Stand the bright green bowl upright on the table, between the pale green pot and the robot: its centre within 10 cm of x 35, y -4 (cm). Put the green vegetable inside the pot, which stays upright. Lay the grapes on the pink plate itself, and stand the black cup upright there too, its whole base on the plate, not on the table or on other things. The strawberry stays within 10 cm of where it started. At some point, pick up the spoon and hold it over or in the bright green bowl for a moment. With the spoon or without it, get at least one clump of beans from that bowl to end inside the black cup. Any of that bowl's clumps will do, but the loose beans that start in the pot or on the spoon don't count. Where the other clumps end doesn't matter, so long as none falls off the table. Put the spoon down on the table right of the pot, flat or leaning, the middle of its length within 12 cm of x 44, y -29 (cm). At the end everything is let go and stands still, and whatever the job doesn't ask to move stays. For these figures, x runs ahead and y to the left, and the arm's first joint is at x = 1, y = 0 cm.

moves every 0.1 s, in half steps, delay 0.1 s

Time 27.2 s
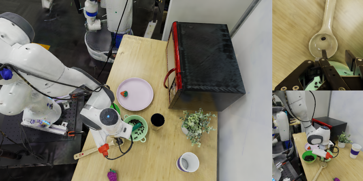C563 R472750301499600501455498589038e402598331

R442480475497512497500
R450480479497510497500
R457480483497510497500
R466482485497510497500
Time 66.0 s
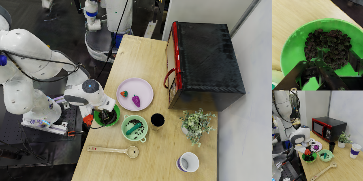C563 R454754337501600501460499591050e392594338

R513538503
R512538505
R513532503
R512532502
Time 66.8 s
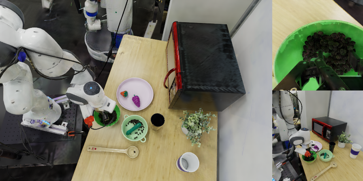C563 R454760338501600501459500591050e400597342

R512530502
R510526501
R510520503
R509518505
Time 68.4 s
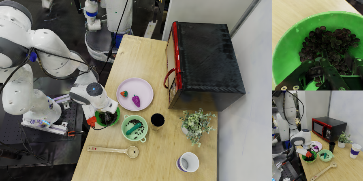C563 R457762338502600500459500591026e405599343

R487510500499500504474
R487510497499502504478
R487510497499502504478
R487508497499502504478
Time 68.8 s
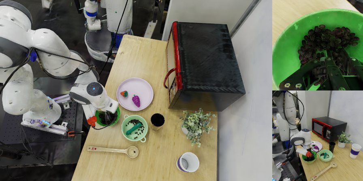C563 R457762338502600500459500591022e404599343

R487508497
R487508497
R487508497
R487508497
R487508497
R487508497
R487508497
R487508497
R487508497
R487508497
R487508497
R487508497
R487480497
R487452497
R490424497
R491400505503504503490
R504388511507506501490
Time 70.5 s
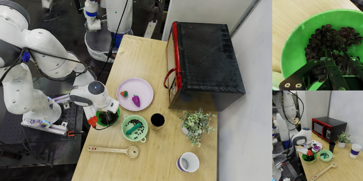C563 R459758335500600497457503590022e399597341

R514386512507508501490
R533400504506512499490
R549416494504514501490
R562434484502514501490
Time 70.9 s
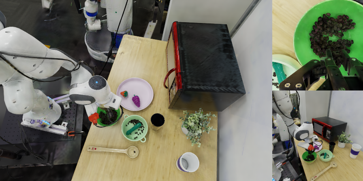C563 R465744337502600500459501591022e387593335

R569450480500514503490
R574458481501514506490
R576466480499514507490
R582470480499512507490
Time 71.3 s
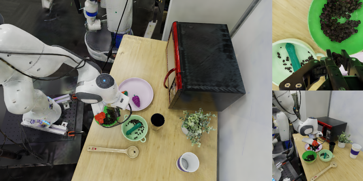C563 R477737334503600501465500594022e388594335

R583474478499510507490
R585474480499510507490
R585472477499510507490
R585472477499510507490
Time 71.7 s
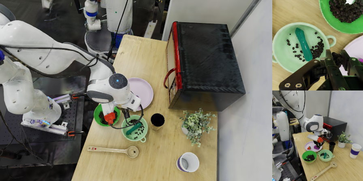C563 R489733332502600501470500595022e394595338

R586470475499508507490
R584470474498508506490
R586470472499510504490
R586468472501510506490
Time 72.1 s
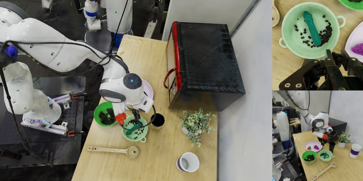C563 R502729329502600500474500597022e402598340

R587468474499510507490
R584468474499508507490
R582470477499508507490
R555478484501506506490
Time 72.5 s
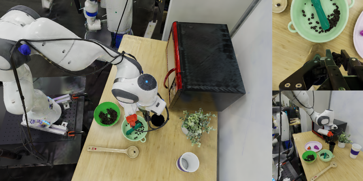C563 R517725326502600500479500598022e411602343

R548482486501506506490
R541482488501504506490
R532482490501504506490
R529484490499504504490
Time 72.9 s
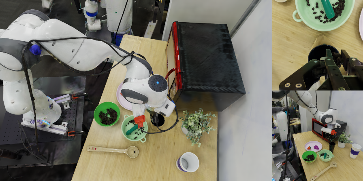C563 R524724324502600500481500598022e417606344

R526488491499504504490
R522488492501504506490
R518494494501504506490
R514496496501504506490
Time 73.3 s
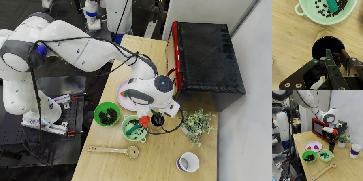C563 R529724323502600500482501598022e420608344

R511500496502504504490
R505496497502504504490
R500498497
R497500497
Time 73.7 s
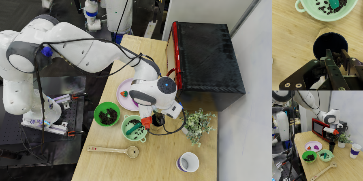C563 R531726322502600500483500599022e422610345

R496498499
R496494499
R497490497
R497488497
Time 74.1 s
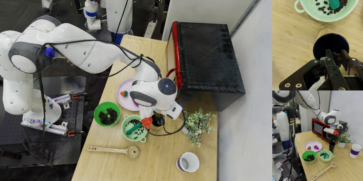C563 R530727322501600500484500599022e423611345

R497486497
R496488499
R494490501
R493492502
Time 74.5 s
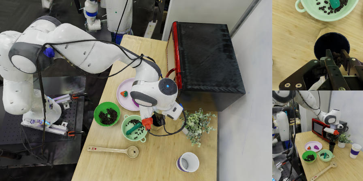C563 R531726322500600500484500599022e423611345

R493494502
R494496501
R494496501
R496496499
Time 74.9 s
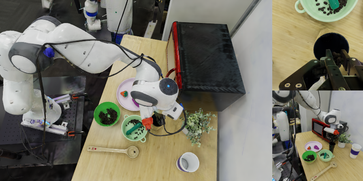C563 R531726322500600501484499599022e423611345

R496496499
R496498499
R496498499
R496500499
R496502499
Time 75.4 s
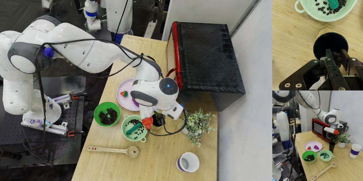C563 R530726322500600501484499599022e423611345

R496502499
R496502499
R496502499
hold
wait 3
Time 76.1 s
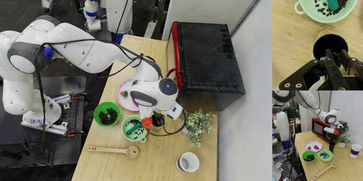C563 R530726322499600501484499599022e423610344

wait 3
R504520495
R504540493
R506556492
R511566493
R514566496
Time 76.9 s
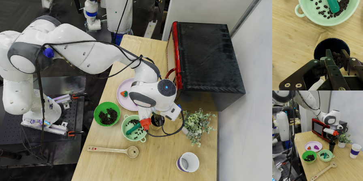C563 R528730321499600500484500599022e424611345

R517562498
R518554500
R518548500
R518544500
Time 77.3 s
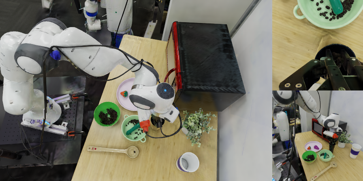C563 R528737321498600499485501599022e426613345

R517540501
R517532501
R517524501
R517518501503498497514
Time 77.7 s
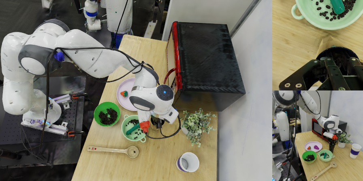C563 R528739321498600499485501599022e428615345

R518516500504498495507
R516514500503496497507
R513510497
R510506498
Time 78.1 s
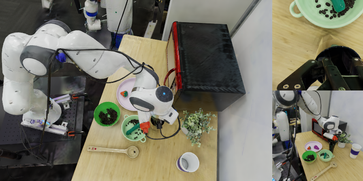C563 R529742321500600500484500599029e429616345

R508500499
R507498501
R504498501
hold
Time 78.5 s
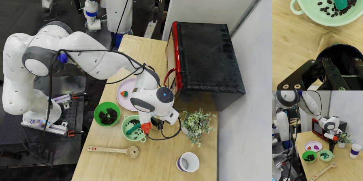C563 R531742321500600500484500599029e429616345

hold
R497476500
R499450502
R499426502
R493408499
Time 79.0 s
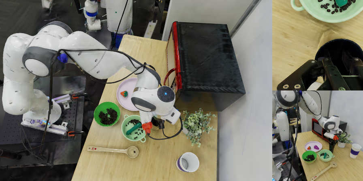C563 R532740321501600500483500599029e429616345

R484424497499502504540
R480446496498502506540
R475472495498502506540
R477486496496502507540
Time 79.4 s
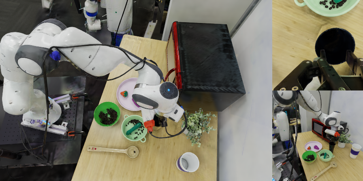C563 R534730322502600502483499598046e426613344

R478492495495502506536
R478492495495502506527
R483490496496504505518
R487490500499504502508
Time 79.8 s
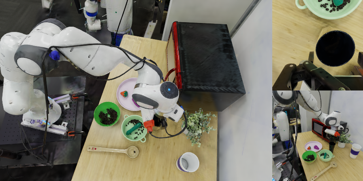C563 R532730321500600500483500598088e426613344

R490492502
R492496504
R492500501
R493502502
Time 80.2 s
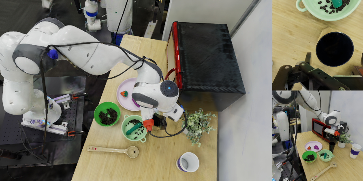C563 R532729321500600500484500599087e425612344

hold
hold
hold
R504500498
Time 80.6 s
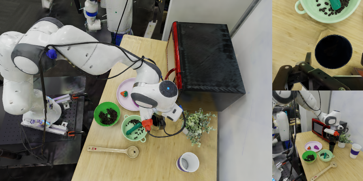C563 R531729321500600500484499599087e425612344

R504500498
R504500498
R504500498
R504500498
R504500498
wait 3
R500520500
R500536500
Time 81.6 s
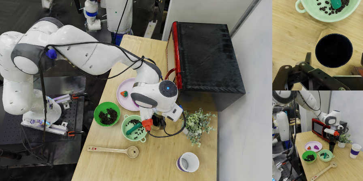C563 R531729321500600500484500599087e425612344

R500548500
R503554503
R509546505
R510542506
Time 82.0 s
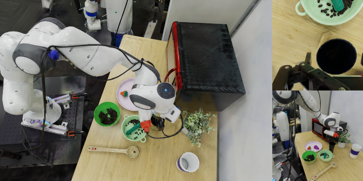C563 R529734320500600499484501599087e426613345

R512538507
R512532507
R512532507
R510532506
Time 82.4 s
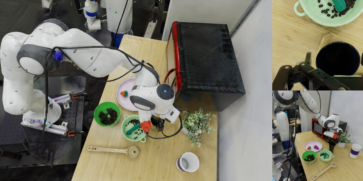C563 R529737320500600498484502599087e427614345

R512530505
R512532505
R512532505
R512528505
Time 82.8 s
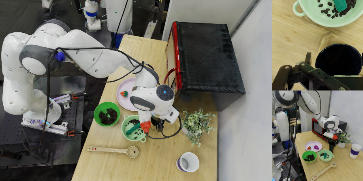C563 R529740321500600498485502599087e428615346

R512524505
R510518506
R510516506
R510512503
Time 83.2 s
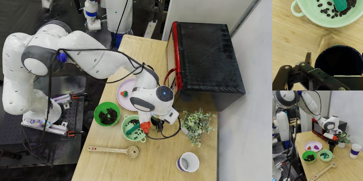C563 R530742321500600499485501599087e429616346

R510508501
R510502501
R510500501500498500460
R507498501499500502460
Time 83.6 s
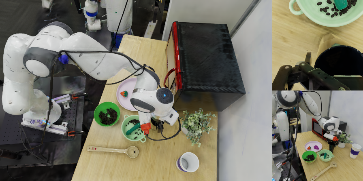C563 R531743321500600500484500599084e430617345

R502498501499500502460
R497500500500500503460
R494500501500500503460
R494500501500500503460
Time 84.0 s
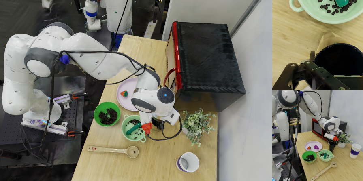C563 R532743321501600500484500599076e430617345

R494500501
R494500501
R494500501
hold
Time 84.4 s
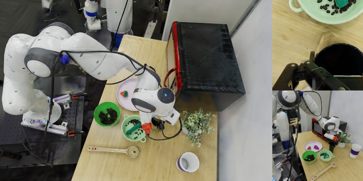C563 R531743321500600500484500599076e430617345

hold
hold
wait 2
R496474505
R494448510
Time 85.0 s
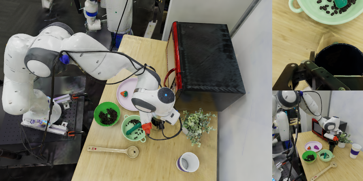C563 R531743322499600501484499599076e430617345

R486434533
R476424553498498499490
R465432573
R454446584
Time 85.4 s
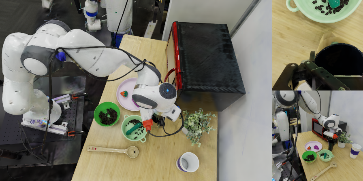C563 R531736327499600501481499598076e427614346

R445460587497500497490
R442466585
R444468583498500496490
R446468583
